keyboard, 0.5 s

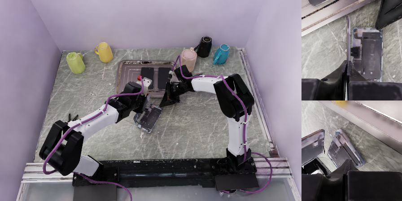R 42 932 524, -71 70 2, 70 71 4, 0. L -57 861 484, 35 69 63, 88 -1 -48, 3. Camera 965, -1 86 51, 100 2 0

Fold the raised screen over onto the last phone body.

R> d1 f6 s1 k1 L> f7 s1 k1 j1 x3
